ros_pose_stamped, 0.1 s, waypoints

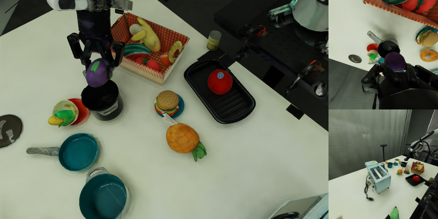R 683 -260 170, 34 22 -91, -56 83 -1, 55. Camera 791 121 650, -30 -34 -89, -74 67 0
pose: {position: {x: 0.6834, y: -0.2601, z: 0.1698}, orientation: {x: -0.287, y: 0.935, z: 0.057, w: 0.201}}
gripper: {position: 0.0549}

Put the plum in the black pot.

pose: {position: {x: 0.6961, y: -0.2632, z: 0.1705}, orientation: {x: -0.266, y: 0.942, z: 0.047, w: 0.198}}
gripper: {position: 0.0147}
